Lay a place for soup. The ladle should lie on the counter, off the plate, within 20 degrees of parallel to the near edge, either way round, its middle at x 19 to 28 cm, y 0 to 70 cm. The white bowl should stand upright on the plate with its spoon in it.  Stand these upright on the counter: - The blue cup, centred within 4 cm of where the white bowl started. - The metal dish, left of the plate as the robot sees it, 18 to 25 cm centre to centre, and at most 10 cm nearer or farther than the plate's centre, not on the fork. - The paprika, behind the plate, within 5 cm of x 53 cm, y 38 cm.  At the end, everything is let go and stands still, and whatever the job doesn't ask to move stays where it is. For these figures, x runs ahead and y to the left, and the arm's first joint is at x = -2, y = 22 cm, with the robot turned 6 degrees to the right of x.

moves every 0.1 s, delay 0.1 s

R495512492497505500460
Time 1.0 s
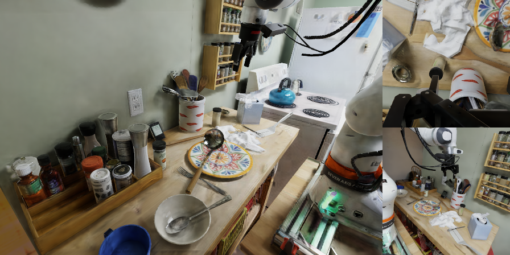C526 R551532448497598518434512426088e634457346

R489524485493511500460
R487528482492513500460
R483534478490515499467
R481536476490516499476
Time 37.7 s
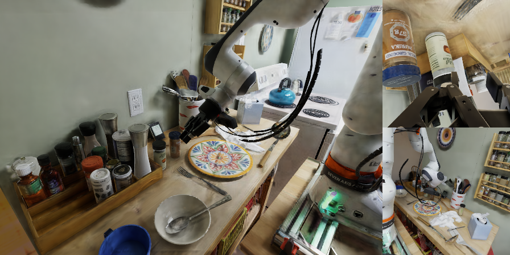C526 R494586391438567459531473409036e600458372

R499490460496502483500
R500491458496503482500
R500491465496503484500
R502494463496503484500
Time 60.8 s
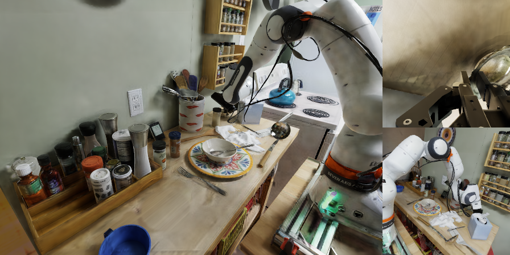C526 R560613530505590542438470572017e584487416

R500489489499500499482
R499480485
R498467479
R499457472
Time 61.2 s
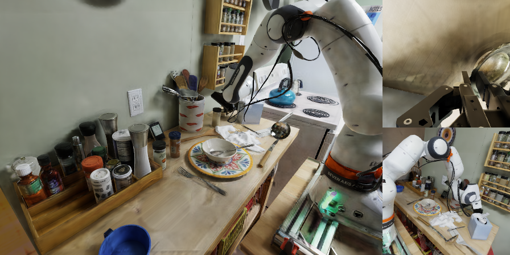C526 R559610531504590543438468572013e584485415

R502465471497500498487
R506477471497501498492
R509486477497501498493
R510491483498501498493
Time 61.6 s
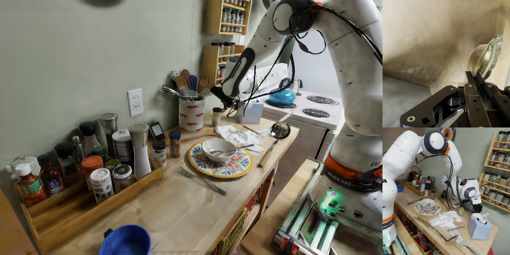C526 R558603527504590543438469572007e585481411

R509492487499501498493
R508491488
R505490490
R503492492
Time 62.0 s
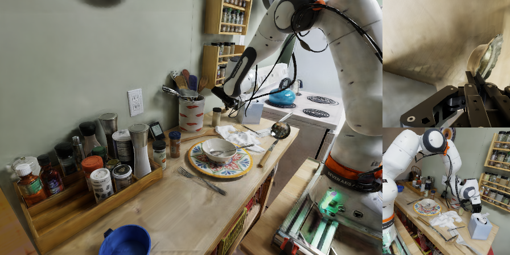C526 R559603525505591542437470572007e586480409

R501494495
R500498498
hold
R500503502
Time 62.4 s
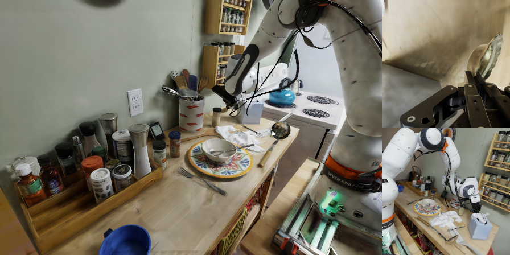C526 R560600523505591541437471572007e587477407

R499503503
R499502503
R499502503
R499502503
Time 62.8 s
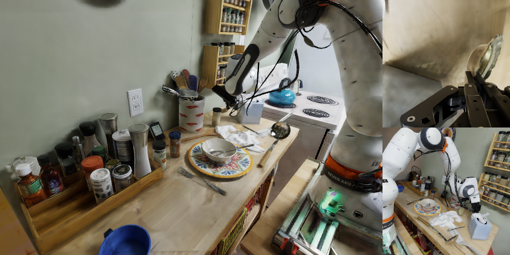C526 R560601523506591541438471573007e587477407

R499502503
R499502503
R499502503
R499501504
R498500504
R498500504
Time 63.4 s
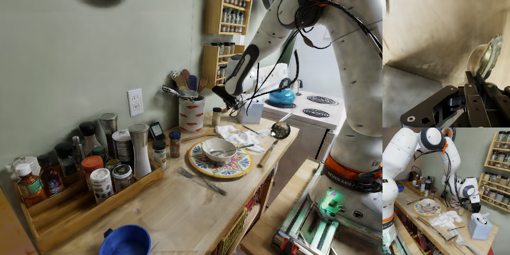C526 R560601523506591541438471573007e587477407

R499500503
R499500502
hold
hold
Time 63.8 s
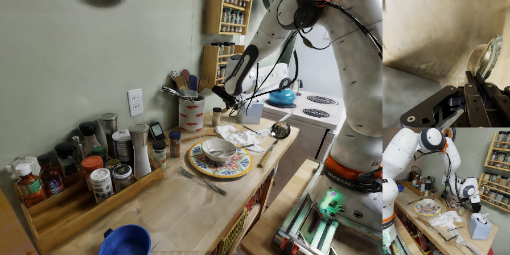C526 R560601523506591541438471573007e586478408

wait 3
R500479492498492499493
R499458485497484499493
R498438476496476498493
R500425466494472498493
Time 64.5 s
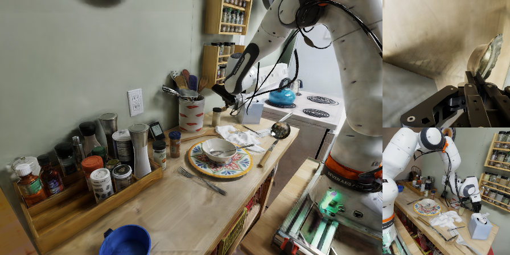C526 R558595524503590543430471566007e590474405

R498426449493471498493
R499447452493478499493
R495456442493478499493
R492471439494477500493
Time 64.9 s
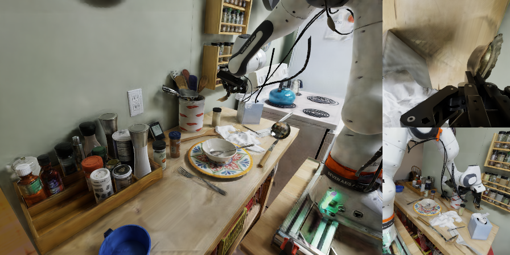C526 R557577518496592540418474551007e599466397

R490478437494475501493
R493485445495479501493
R494488444495478503493
R493490443495475504493
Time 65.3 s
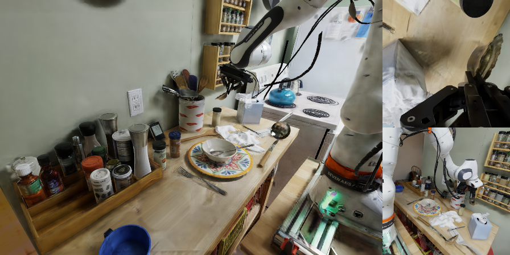C526 R553571504487593535409475533007e605460387

R495493453496480504493
R494494451496480504493
R492495448497478504493
R492496451497480504493
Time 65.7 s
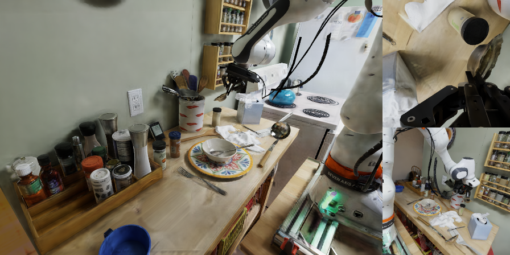C526 R550570494477593529405472516007e609458381

R489496447497480505493
R486497443497479505493
R486498444497479505493
R485499442497479506493
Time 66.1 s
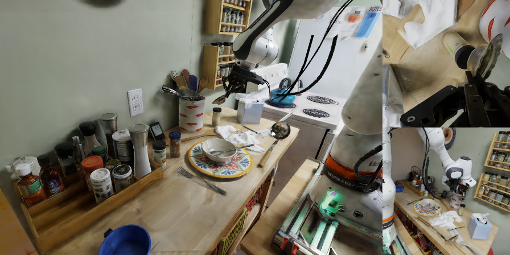C526 R546571482469593522405468500007e612456376

R485500441497478506493
R485500442497479506493
R485501441498479507493
R485501441498478507493
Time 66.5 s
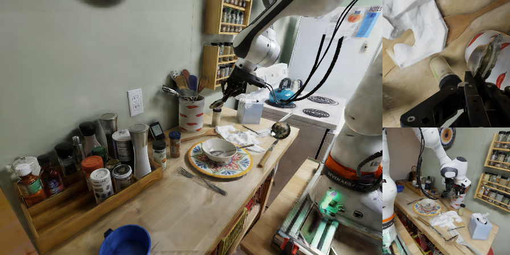C526 R541573469462592513408464484007e614455372

R486502443498479507493
R485502443498479507493
R484503444498479507493
R484503445498479507493
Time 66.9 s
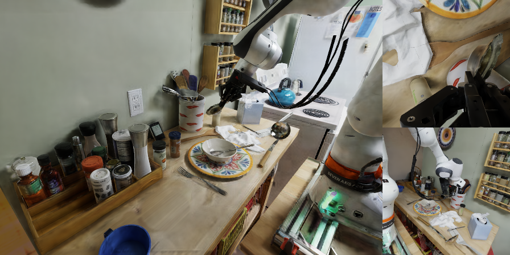C526 R535575455456590504414460468007e616455369

R484504445498479507493
R483504446498479507493
R483504446497479508493
R482505447497479507493
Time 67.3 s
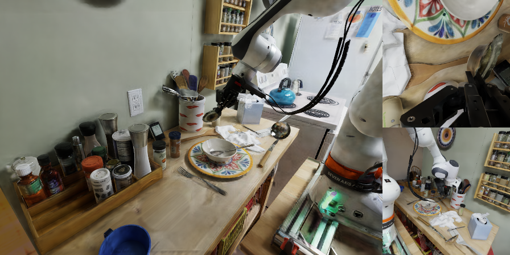C526 R530578442453588493423455454007e617455368

R482506447498479507493
R481507448498479507493
R487505460498485506493
R486507462498485505493
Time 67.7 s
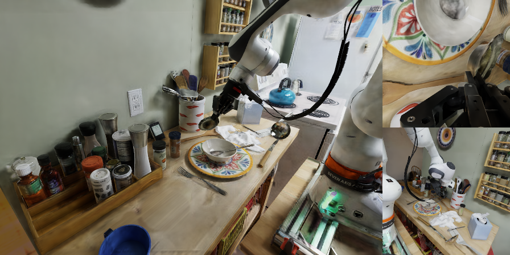C526 R525581430452586484433452444007e616455368

R484509460498484505493
R480512455498481506493
R484510464498485505493
R483511463498485505493
